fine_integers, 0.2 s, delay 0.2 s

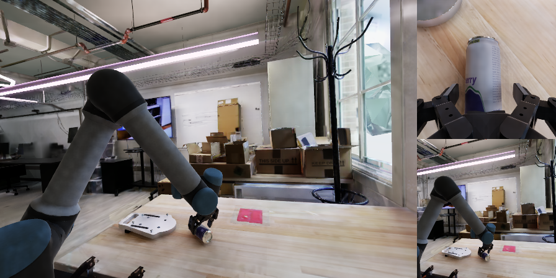R 512 -215 40, 26 32 -91, 79 -61 1, 76. Camera -210 -500 473, 95 30 -4, 30 -95 -6
51205,-21455,4016,-26042,-12865,-5690,7604

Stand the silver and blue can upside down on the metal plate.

51226,-21276,3622,-26004,-12850,-5679,7600
